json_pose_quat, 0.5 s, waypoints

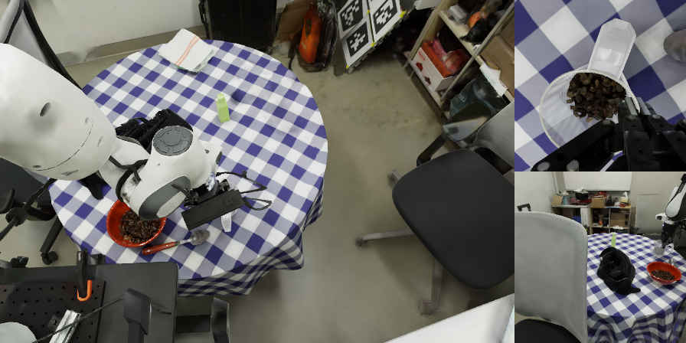R 349 -398 87, 4 -9 -100, -35 93 -9, 4. Camera 11 -503 921, 46 -2 -89, -5 -100 0
{"arm": {"position": [0.349, -0.398, 0.087], "rotation": [0.011, -0.179, 0.983, -0.045], "gripper": 0.004}}

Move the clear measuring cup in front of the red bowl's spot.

{"arm": {"position": [0.341, -0.390, 0.077], "rotation": [0.009, -0.175, 0.983, -0.047], "gripper": 0.000}}
